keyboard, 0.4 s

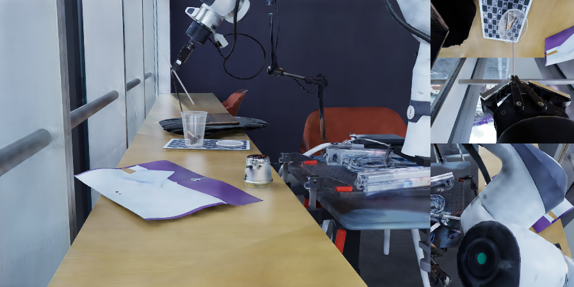R -136 40 1597, -57 82 -4, 7 -1 -100, 4. Camera 323, 0 19 98, 100 0 0

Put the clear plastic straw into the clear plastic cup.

> a4 f47 w1 x4
